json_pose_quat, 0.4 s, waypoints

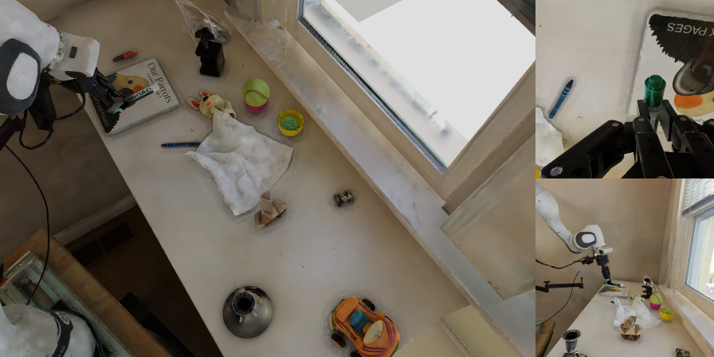R 442 210 86, 35 -10 -93, 26 97 -1, 17. Camera 234 -392 812, 33 30 -90, 65 -76 -1
{"arm": {"position": [0.442, 0.210, 0.086], "rotation": [0.182, 0.125, 0.975, -0.029], "gripper": 0.017}}

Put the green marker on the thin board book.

{"arm": {"position": [0.449, 0.227, 0.055], "rotation": [0.189, 0.164, 0.968, -0.033], "gripper": 0.004}}
